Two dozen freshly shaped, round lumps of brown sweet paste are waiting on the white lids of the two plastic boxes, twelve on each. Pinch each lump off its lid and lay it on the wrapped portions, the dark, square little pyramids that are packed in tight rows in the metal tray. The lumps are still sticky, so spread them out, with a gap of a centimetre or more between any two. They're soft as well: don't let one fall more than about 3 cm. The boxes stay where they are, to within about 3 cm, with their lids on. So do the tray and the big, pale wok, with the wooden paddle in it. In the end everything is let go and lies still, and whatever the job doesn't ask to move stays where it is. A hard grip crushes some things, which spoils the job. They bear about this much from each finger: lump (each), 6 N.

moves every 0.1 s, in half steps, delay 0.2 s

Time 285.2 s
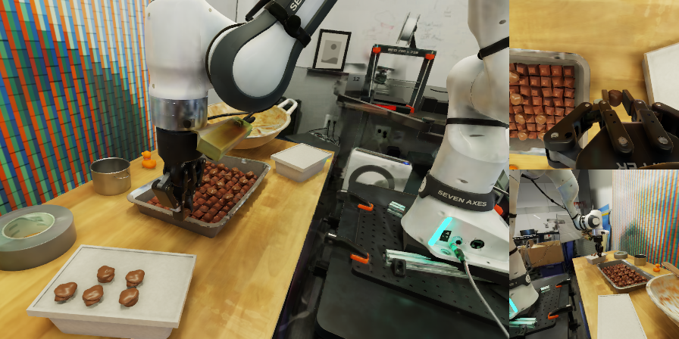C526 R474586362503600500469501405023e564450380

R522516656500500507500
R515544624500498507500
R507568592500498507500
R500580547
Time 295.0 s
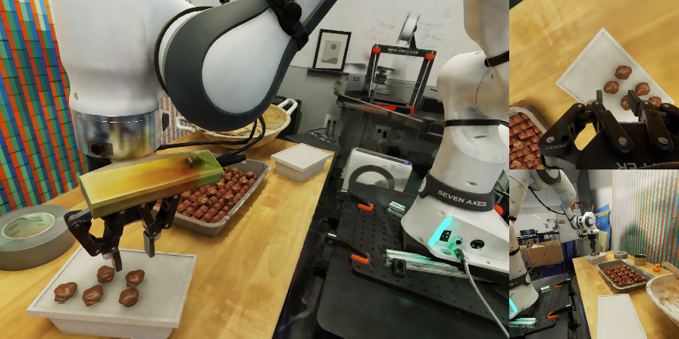C526 R464584326500600500426501433038e557457365

R484556492
R481546492
R481536492
R485526494
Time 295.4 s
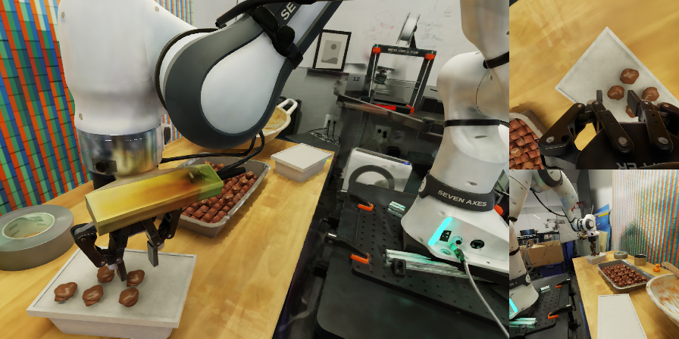C526 R464590326502600500425502433038e555459365

R490518493
R491516494501500504485
R491516494501500504485
R489516496501500504488
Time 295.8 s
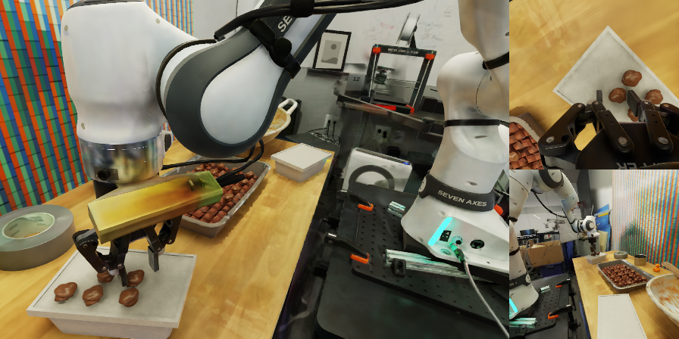C526 R465592326502600500425501433037e554460365

R488514494
R488514494
R489514496
R489512496
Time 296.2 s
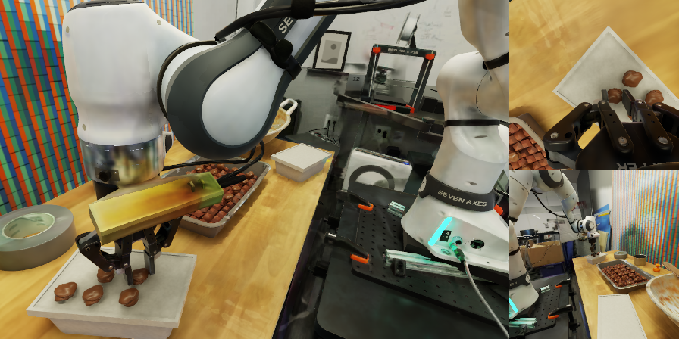C526 R465592326502600500425501433024e554460365

R490510497
R492508496
R493504498
R495502496
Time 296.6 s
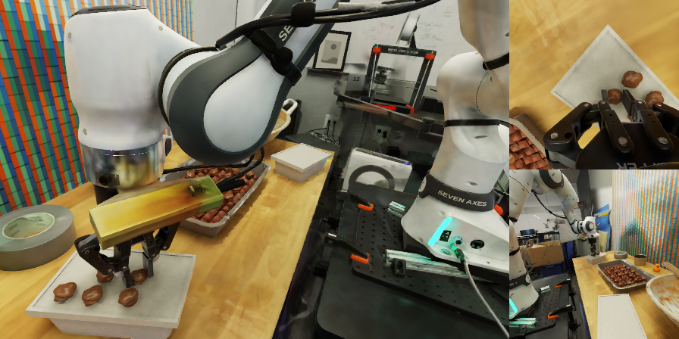C526 R464593326501600500426501433024e554461364

R500492500
R506484501
R506472501
R507460502
